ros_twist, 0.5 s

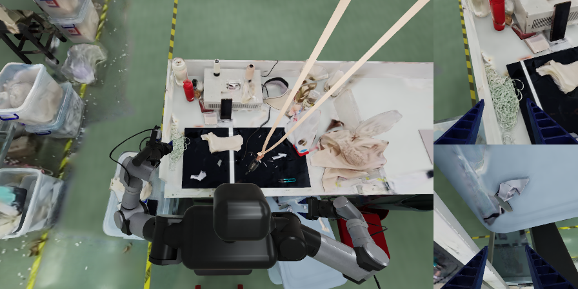R 90 -452 22, 7 35 -93, -99 17 -1, 52. L 434 299 258, 73 -20 -65, -26 -97 0, 59. Camera 65 49 1215, 34 -2 -94, -1 -100 1

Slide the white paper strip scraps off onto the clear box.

right_twist: {linear: {x: 0.125, y: 0.026, z: 0.027}, angular: {x: -0.07, y: 0.01, z: 0.08}}
right_gripper: {position: 0.052}
left_twist: {linear: {x: -0.025, y: -0.112, z: -0.091}, angular: {x: 0.15, y: 0.31, z: -0.06}}
left_gripper: {position: 0.042}
